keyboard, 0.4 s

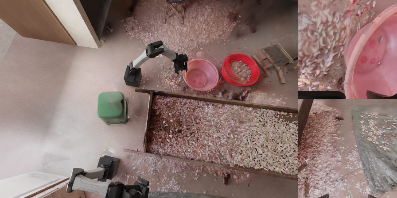R -29 1053 -283, 73 67 -16, -20 -1 -98, 74. L 341 1322 663, 45 89 0, 89 -45 3, 74. Camera 1476, 0 96 28, 100 0 0

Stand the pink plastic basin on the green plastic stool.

L> d22 f41
